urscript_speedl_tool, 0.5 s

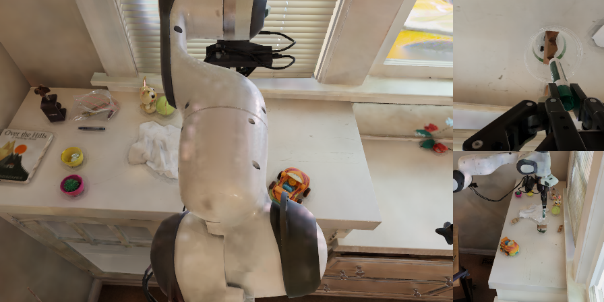R 17 551 608, 0 100 9, -100 0 -3, 18. Camera 775, 0 82 57, 100 0 0

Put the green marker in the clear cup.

speedl(in_tool([0.010, -0.019, 0.022, -0.07, -0.01, 0.01]), a=5)
rq_move(255)
